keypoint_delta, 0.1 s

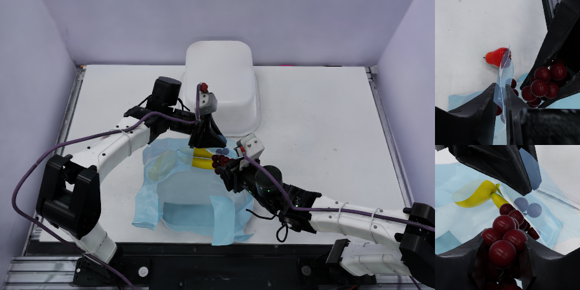R 16 785 406, -62 22 76, 79 13 60, 33. L 8 751 460, 96 28 -11, -5 -20 -98, 7. Camera 974, -1 86 51, 100 1 0

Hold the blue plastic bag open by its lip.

R509519492536525521484514480 L494499504501503514499500500
